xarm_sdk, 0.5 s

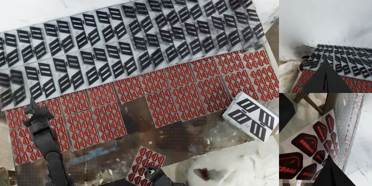R 237 -1 11, 55 55 -64, 45 45 77, 0. L 436 462 262, 85 49 -17, 50 -87 0, 0. Camera 178 34 1373, 28 2 -96, 8 -100 0
right.set_servo_cartesian([236.7, -1.3, 10.7, 129.5, 0.0, 135.1])
right.set_gripper_position(0)
left.set_servo_cartesian([436.0, 461.6, 261.6, -179.8, -80.3, 29.8])
left.set_gripper_position(0)

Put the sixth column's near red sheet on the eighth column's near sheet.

right.set_servo_cartesian([230.5, 0.1, 70.1, 118.8, 4.6, 136.7])
right.set_gripper_position(295)
left.set_servo_cartesian([436.1, 461.6, 261.8, -179.9, -80.3, 29.8])
